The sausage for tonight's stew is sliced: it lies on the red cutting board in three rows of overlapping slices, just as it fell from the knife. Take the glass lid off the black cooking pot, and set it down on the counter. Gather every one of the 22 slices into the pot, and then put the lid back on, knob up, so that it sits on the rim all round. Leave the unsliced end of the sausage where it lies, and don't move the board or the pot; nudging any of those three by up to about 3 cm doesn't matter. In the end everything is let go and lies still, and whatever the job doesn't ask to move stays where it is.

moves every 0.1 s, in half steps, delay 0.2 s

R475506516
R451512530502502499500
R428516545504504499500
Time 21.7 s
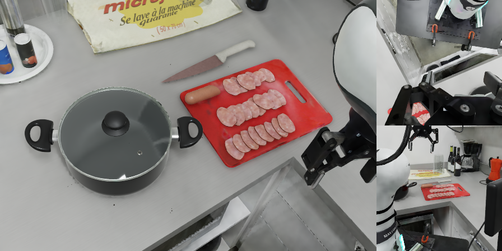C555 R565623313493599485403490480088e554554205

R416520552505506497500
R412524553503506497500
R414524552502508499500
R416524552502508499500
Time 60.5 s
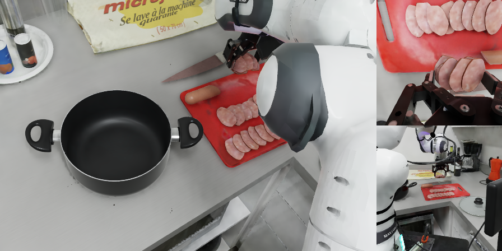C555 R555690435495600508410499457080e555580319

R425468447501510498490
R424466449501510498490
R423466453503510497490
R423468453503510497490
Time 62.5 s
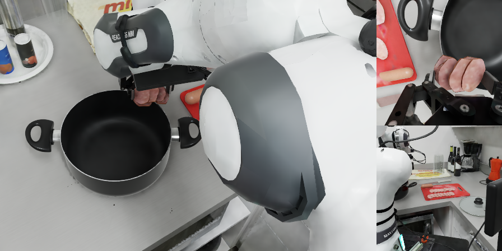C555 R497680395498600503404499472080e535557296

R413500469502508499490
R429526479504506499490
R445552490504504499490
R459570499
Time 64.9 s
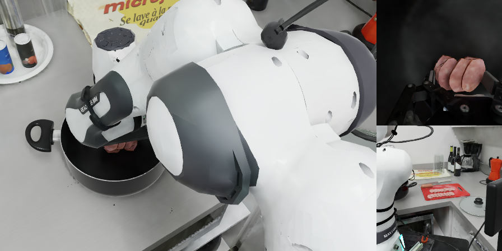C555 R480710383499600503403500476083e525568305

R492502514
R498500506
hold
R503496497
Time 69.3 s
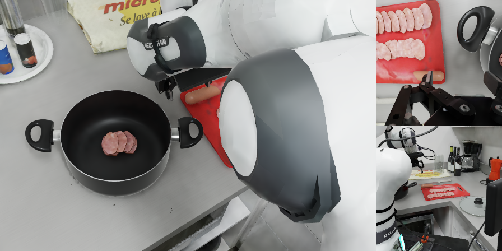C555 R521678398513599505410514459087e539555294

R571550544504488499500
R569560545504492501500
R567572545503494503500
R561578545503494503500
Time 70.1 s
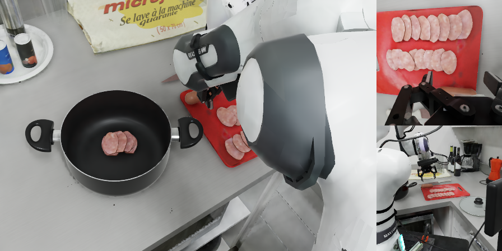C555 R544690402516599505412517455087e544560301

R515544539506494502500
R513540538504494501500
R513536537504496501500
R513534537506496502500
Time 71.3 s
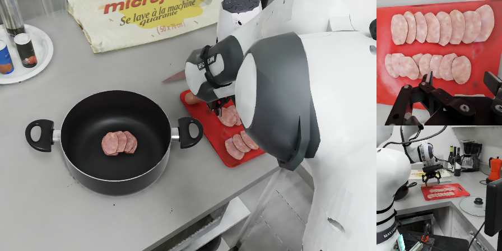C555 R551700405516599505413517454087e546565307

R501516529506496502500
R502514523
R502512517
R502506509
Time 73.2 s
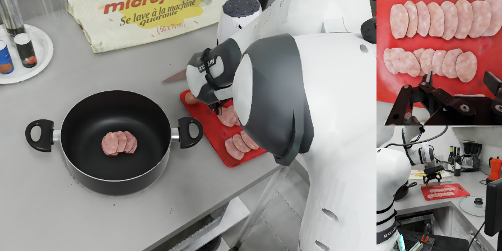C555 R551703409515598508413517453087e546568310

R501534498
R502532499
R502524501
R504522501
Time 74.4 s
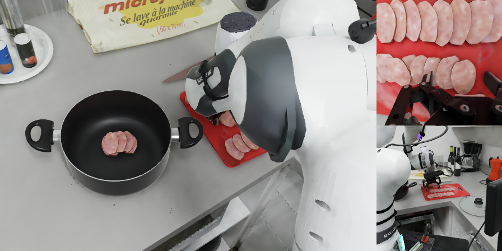C555 R550711406515599507414516452087e546571313

R507510506
R505508505
R503506505
R501504504
R501504502
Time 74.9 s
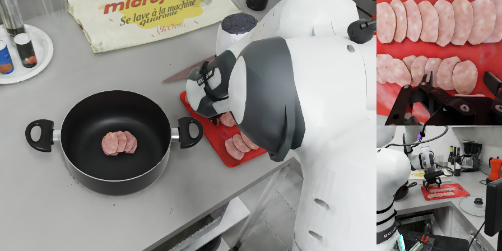C555 R551711407515599507414516452088e546572313

R501504502
R501504502
R501504502
R501504502
R500504500
R500506500
R500504500
R500504500
R505498497
R510490492
R521490499
R530490504
R535490509
R536490514
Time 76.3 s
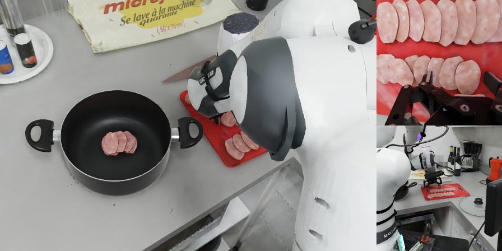C555 R552711407515599508413517453088e546572313

R535490517
R533490517
R531490516
R531492516
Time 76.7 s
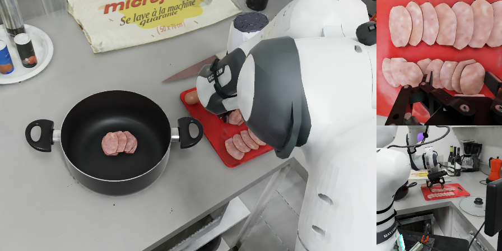C555 R557711409515599508413517454088e548573314

R529492516
R529492516
R529492514
R529492514496496501500
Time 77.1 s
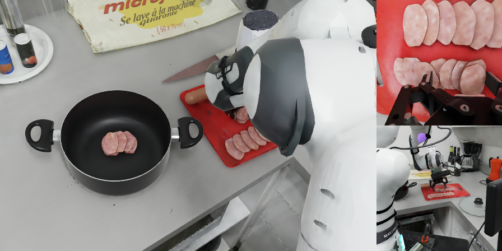C555 R563711413515598510413518454088e551575315

R527492513495498503500
R528492512495498503500
R526492511493498502500
R526492513493498502500
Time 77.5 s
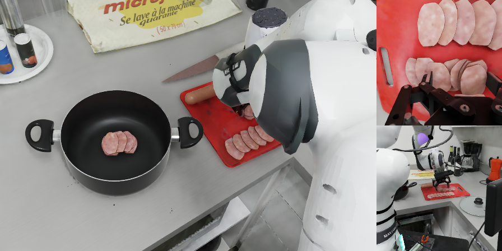C555 R568711415516598510414519453088e552576316

R523494514493498504500
R523492514495498505500
R523492514495498505500
R523492514495498505500
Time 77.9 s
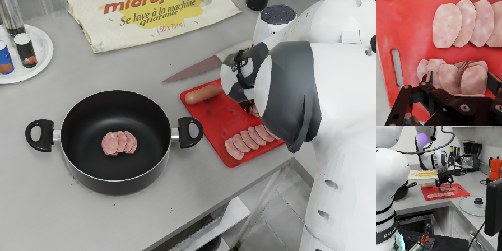C555 R574711418517598510414520453088e555578318

R521494514495498505500
R521494516495498505500
R521494516494498507500
R519494513494498507500
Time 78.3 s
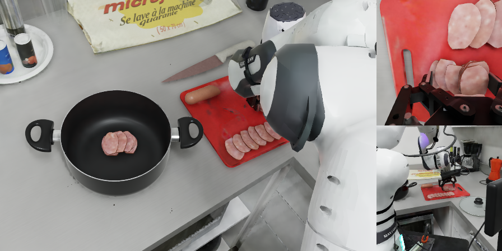C555 R580711421518598510414520453088e557581319

R512494509494498507500
R506492508497498505500
R502492509497498505500
R500492508494498507500
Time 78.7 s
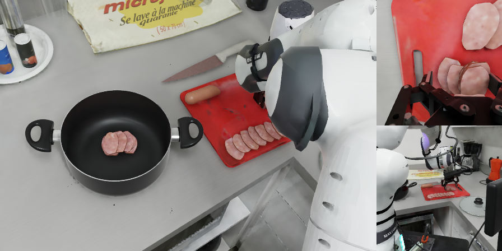C555 R584711423517598510414520453088e559583320

R502494509494500507500
R502496509494500507500
R498498508497498505500
R495498505497498505500
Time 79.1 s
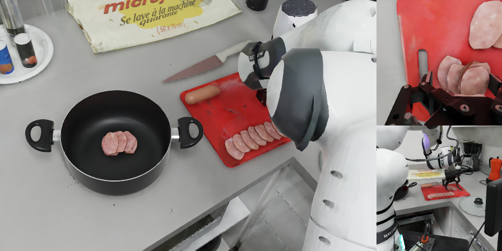C555 R586711425517598510414520453088e560584321

R492498500496498507500
R490498497494498507500
R490498497494498507500
R489498495495498505500
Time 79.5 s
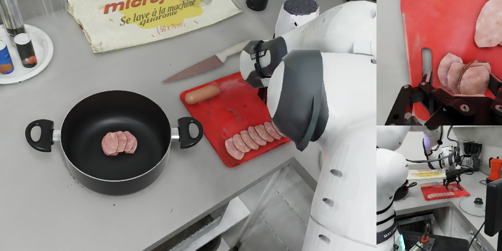C555 R587711426517598510414520453088e560585321

R489498495497498505500
R489498495497500505500
R489498495
R491496496
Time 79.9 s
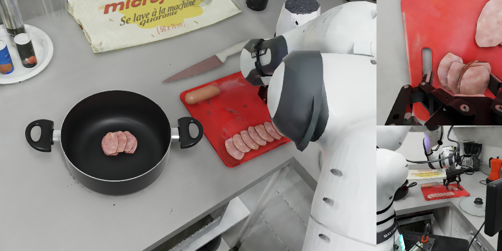C555 R587711427516598509414519453088e561586321

R492496498
R496494499
R500494500
R502494501
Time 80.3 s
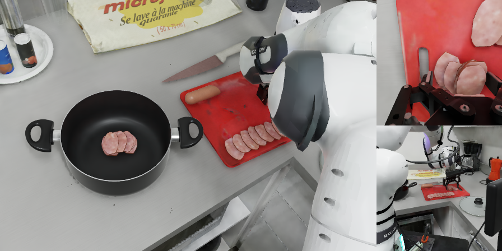C555 R586711426515599508414517452088e561586321

R502494501
R502494501
R502494501
R502494501
R502494499
R502496499
R502496499
R501496498
R501502498497500505500
R502508499493500511500
R500512500492498516500
R501514504491498518500
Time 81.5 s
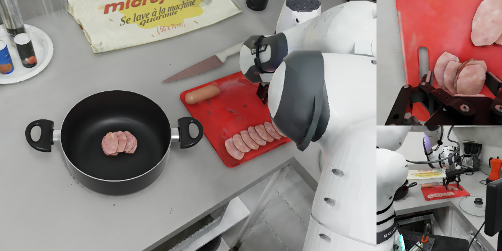C555 R586711426514599507413515453088e561586321

R500520508491498520500
R499524510491498520500
R498524514494498515500
R498522514497500510500
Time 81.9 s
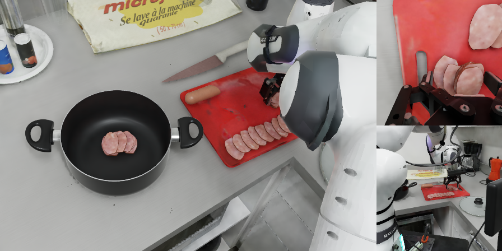C555 R586710424506600502413507452088e564587321

R496520514
R495518511
R496510509499498502491
R498502508500498500491
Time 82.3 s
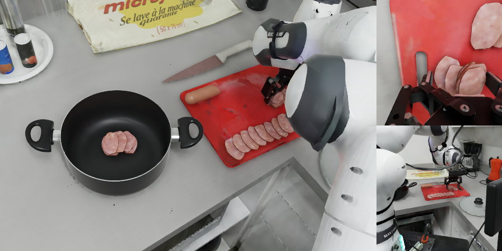C555 R586712425500600500412500452088e567589322

R500500506500500500486
R499500504500500500492
R499500502500500500485
R500502500500500500491
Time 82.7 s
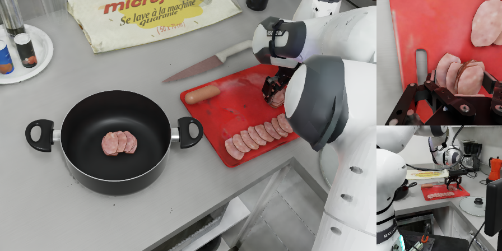C555 R586711426500600500412500452073e567590322

R500500500500500500485
R499502498500500500492
R499504498500500500485
R499506496500500500491
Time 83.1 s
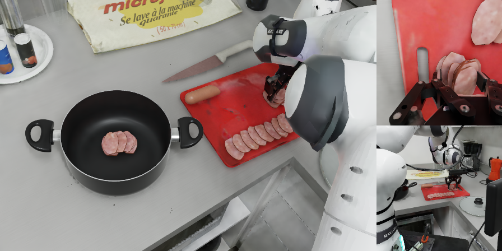C555 R586710426500600500412500452059e567590322

R499506496500500500493
R502508494
R502508494
R501508496
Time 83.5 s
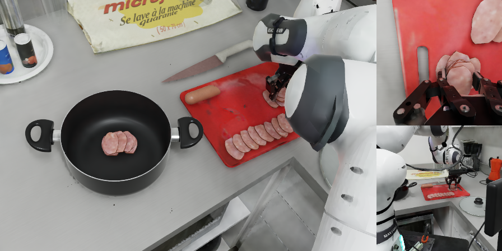C555 R586710427500600500412500452044e567590322

R501508496
R501508496
R501508496
R501508496
R501508496500500500460
R501508496500500500460
R501508496500500500460
R501508496
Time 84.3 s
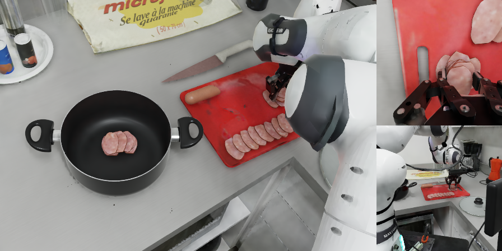C555 R586710427500600500412500452044e567590322

R501508496
R501508496
R501508496
R501508496
R501508496
R501502496
R501494496
R501496496
R501496496
R501496496
R501496496
R501496496
R501496496
R501496496
R501496496
R501496496
R501496496
R501496498
R500496500
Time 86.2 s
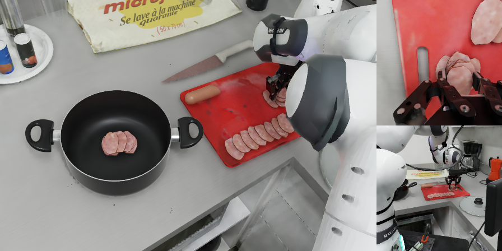C555 R586710426500600500412500452043e567589322

R499496502
R499496502
R499496502
R499496502500500500540
R499496504500500500540
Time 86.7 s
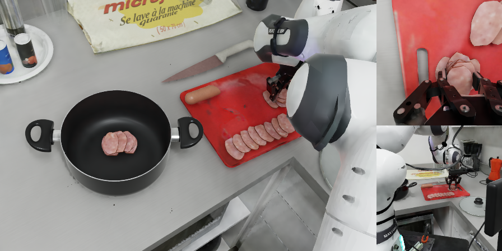C555 R586710426500600500412500452043e567589322

R499496504500500500540
R499494504500500500536
R498494506500500500526
R498494506500500500516
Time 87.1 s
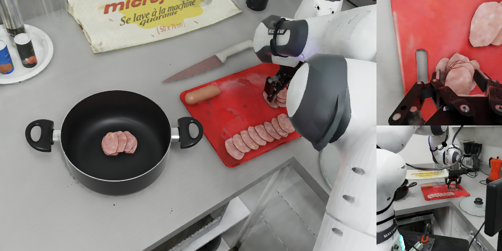C555 R586710425500600500412500452062e567589321

R498494506500500500507
R499496504
R499498504
hold
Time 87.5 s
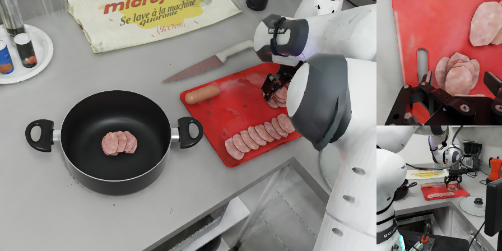C555 R586709426500600500412500452088e567589321

hold
hold
hold
hold
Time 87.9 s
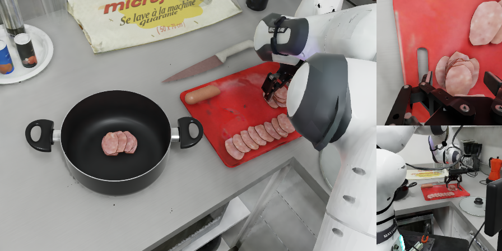C555 R586709426500600500412500452088e567589321

R499512502
R499518502
R499524502
R501524502
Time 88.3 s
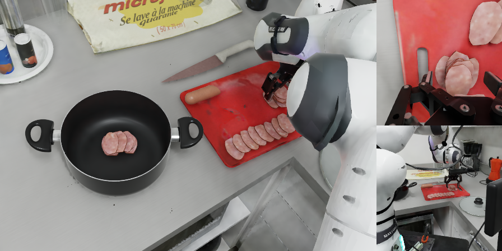C555 R586709426500600500412500452088e567589321

R501526504
R502526507
R502522509
R503516511
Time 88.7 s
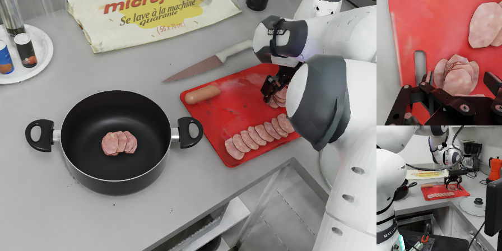C555 R585711425499600498412499452088e567590322

R503512511
R503510513
R503510511
R503506511504500499491
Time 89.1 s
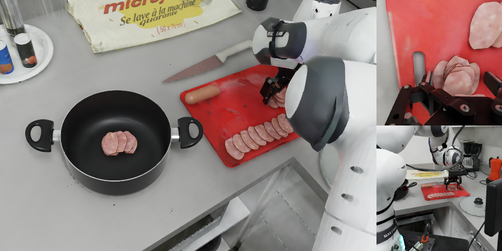C555 R585712425499600498412498452088e567591322

R503504511504500499491
R502502509502500499460
R500504506502500499460
R501504504502500499460
R501504504502500499460
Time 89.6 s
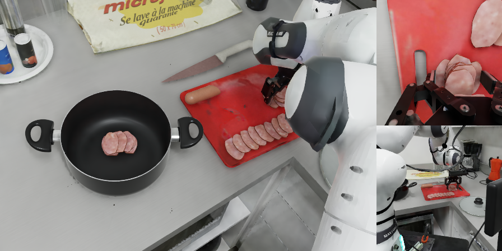C555 R586712425499600499412499452077e567591322

R501504504502500499460
R501504504
R501504504
R501504504
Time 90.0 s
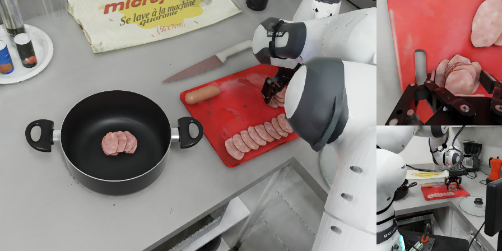C555 R586712426499600499412499452076e567591322

R501504502
R502504501
R502504499
R502504499
R502504499
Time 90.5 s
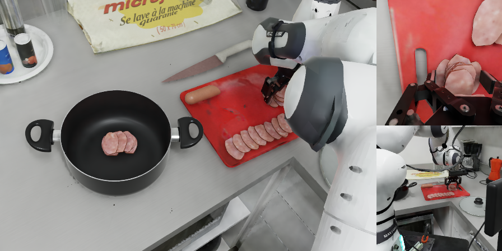C555 R586712426500600500413500452076e567590322

R502504499
R502504499
R502504499
R502504499
R501504498
R501504498
R502504499
R501504498
R501504498
R499466496
R497426495
R467404475
R436388452
R415396430
R406410417493502502490
R409426412493502502490
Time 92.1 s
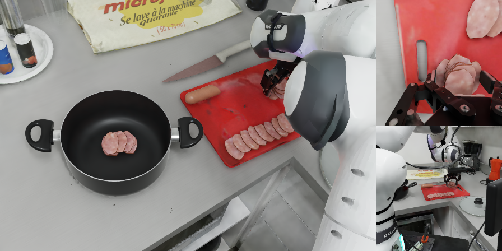C555 R582704427501600502413502451076e565586320

R416436412495504503490
R420438413496504501490
R421438415
R421436417
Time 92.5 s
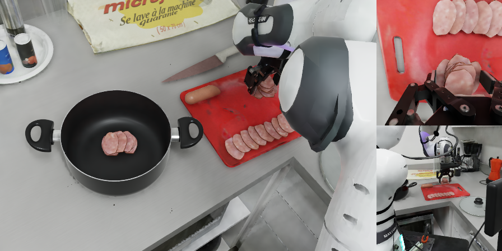C555 R569697420500600501413501450076e560575315

R418436418
R422436419
R422436419
R424436420
